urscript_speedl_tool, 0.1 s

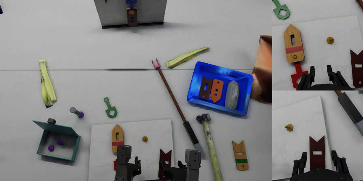R 119 775 -47, -11 85 52, 98 18 -10, 58. L -34 777 -32, 15 84 53, 99 -13 -6, 29. Camera 864, -2 95 30, 100 2 0

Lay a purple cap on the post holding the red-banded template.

speedl(in_tool([-0.038, -0.022, 0.034, 0.07, -0.07, 0.06]), a=5) # right
rq_move(47) # right
speedl(in_tool([0.042, -0.263, -0.056, -0.14, -0.21, -0.20]), a=5) # left
rq_move(154) # left
